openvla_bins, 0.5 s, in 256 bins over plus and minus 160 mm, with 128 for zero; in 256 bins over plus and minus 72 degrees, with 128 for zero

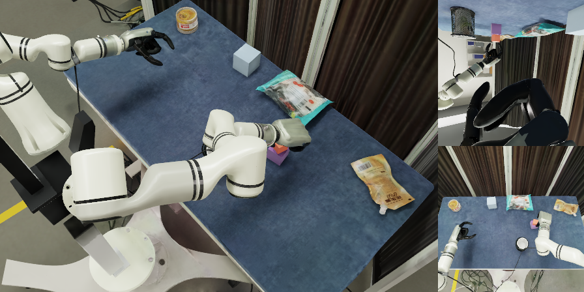R 185 -17 1159, -22 8 97, 88 -42 23, 53, tips -30 92 120, -46 137 136, -44 80 83, -55 83 62, -71 78 52. L -163 -278 1215, 91 40 -10, 39 -76 52, 70, tips 29 83 126, 49 141 139, 49 78 90, 57 81 65, 73 79 54. Camera 1080, -1 -53 -85

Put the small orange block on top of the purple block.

166 173 57 140 129 104 159 128 128 128 128 128 128 128 128 128 128 128 128 128 128 128 128 128 128 128 128 128 200 128 128 128 128 128 128 128 128 128 128 128 128 128 128 128
